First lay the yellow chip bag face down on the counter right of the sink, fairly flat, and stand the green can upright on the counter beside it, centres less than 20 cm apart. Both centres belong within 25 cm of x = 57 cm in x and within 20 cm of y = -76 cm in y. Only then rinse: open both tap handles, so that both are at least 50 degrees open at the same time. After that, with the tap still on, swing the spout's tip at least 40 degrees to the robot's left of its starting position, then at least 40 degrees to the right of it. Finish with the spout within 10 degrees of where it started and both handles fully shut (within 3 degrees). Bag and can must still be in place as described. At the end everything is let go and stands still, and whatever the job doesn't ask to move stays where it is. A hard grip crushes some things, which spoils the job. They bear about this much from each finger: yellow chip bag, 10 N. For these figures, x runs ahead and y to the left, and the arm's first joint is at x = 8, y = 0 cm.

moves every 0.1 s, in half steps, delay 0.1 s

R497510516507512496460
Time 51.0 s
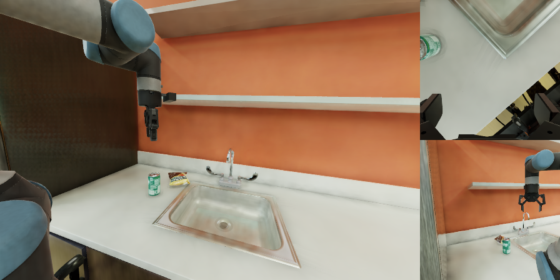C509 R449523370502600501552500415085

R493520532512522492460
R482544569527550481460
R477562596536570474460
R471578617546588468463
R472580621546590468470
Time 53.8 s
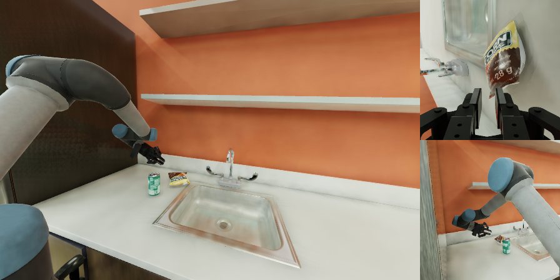C509 R432572449586547479454588512015

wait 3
R504512499
R508522499
R518546498
R527560500
R531562498
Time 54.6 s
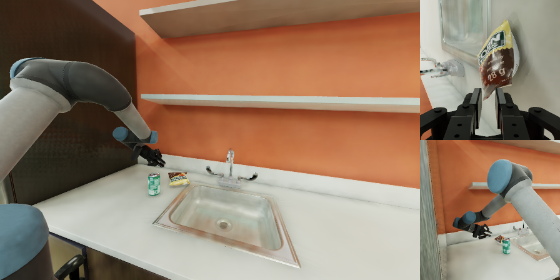C509 R433577449586547479454588511015

R531552498
R528536495
R525524494
R520512496
R516510497
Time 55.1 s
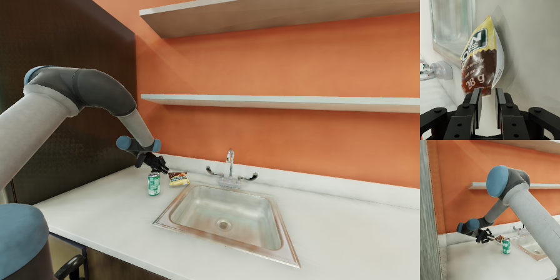C509 R439587448586547479454588511015

R510506499
R506504498
hold
hold
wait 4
R500500500500500500485
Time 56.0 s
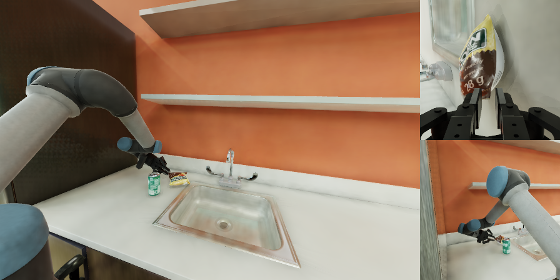C509 R440588448586547479454588511015

R500500500500500500485
R500500500500500500486
hold
R502490499502500506500
R503482497504500511500
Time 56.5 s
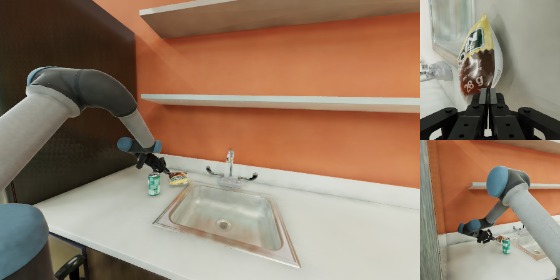C509 R440588448586547479454588511002

R510458492511500526500
R516440491515500539499
R526422483521498552499
R531418477522498556499
R536420463526500559499
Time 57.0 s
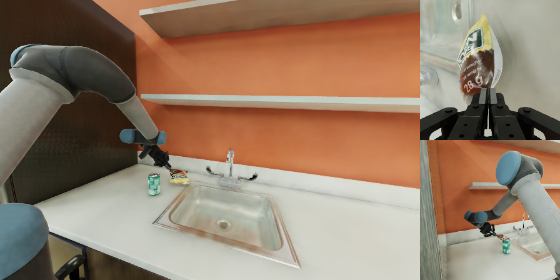C509 R444578445569570485432571519002

R538420454526500561499
R531426429526498561499
R525426410526498559499
R521432390524498560499
R522436386524498560499
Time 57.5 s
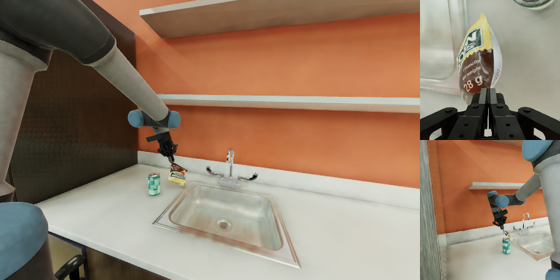C509 R451562430528596501408527528002

R526446386523498558499
R530450393522498554499
R525466422517498541499
R516476446513498527499
R505490477506500513499
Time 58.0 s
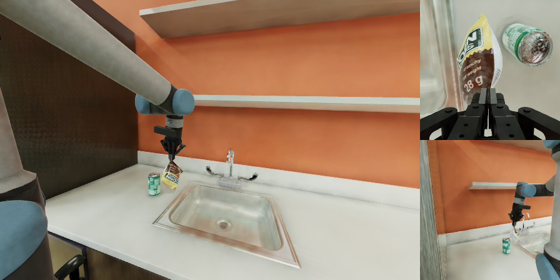C509 R457552407488598517405483528002

R503492489
R498496501
R498494501
R498494501
R498494501
R499496503
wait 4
R516498491500490500499
R532498481498482501499
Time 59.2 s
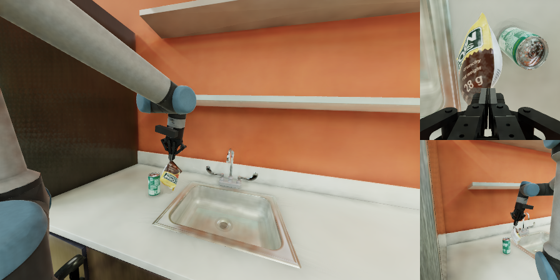C509 R458551405484597519406479527002

R570498458496460501499
R598500441494444502499
R625500426493430504499
R628500422493428504499
R630500422493426504499
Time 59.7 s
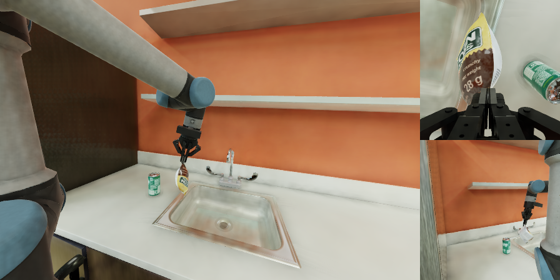C509 R476550394477597508403478490002

R630500420492426502499
R630502422493426504499
R631502424493426504499
R633502431493424504499
R635502435492424502499
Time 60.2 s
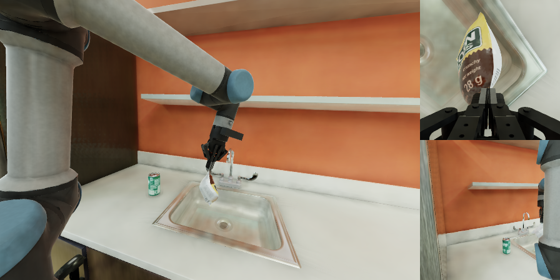C509 R506550377476596488425474439002

R637502443491426505499
R636502445491426505499
R639502455491426505499
R640502459493424504499
R644504466493424504499
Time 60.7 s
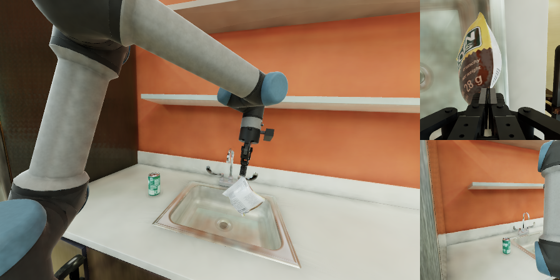C509 R537549365486594470474467409002

R646504469493424504499
R648504475493426504499
R649502479493426504499
R649502481493424504499
R649504481492424502499
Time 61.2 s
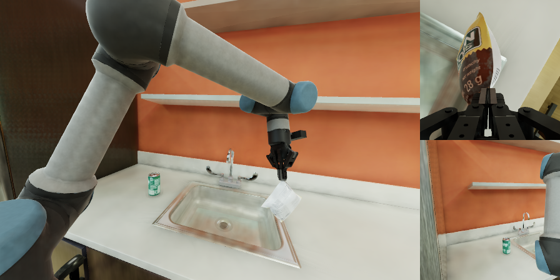C509 R570548359504593462531463412002

R643508481490428501499
R639510480489432499499
R618522482482448491499
R601532486477462482499
R573552493472482467499
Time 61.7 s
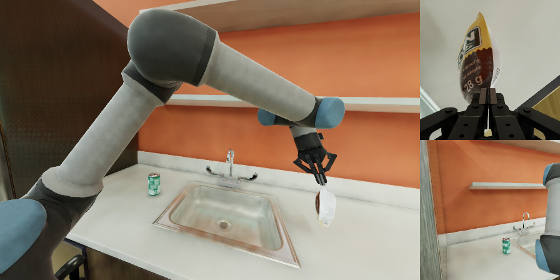C509 R601550356527588461568454443002

R558566496470490459499
R523574507468498454499
R499574515466500454499
R467572528468502454499
R451572531468500454499
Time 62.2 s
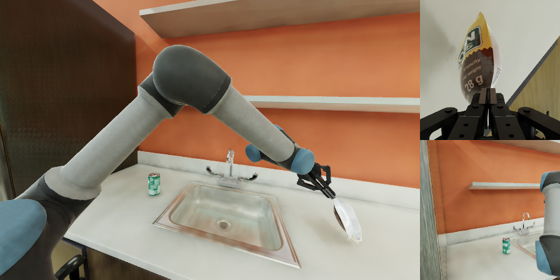C509 R609562357556562445550422462002

R447568530471500457499
R452568526472500461499
R468554517481500473499
R477542512486500482499
R491522505494500494499
